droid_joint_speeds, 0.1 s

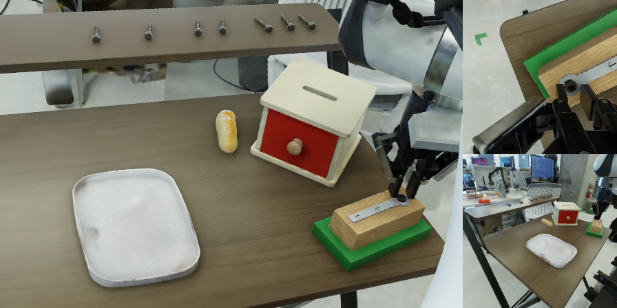R joints -1 35 -23 -113 21 145 -30, 557 -244 73, -1 0 -100, 13 99 0, 23. Camera -97 213 690, 74 -22 -63, -17 -98 15

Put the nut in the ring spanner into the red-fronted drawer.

[-0.01, 0.01, 0.01, 0.01, 0.00, 0.00, 0.00, 0.74]
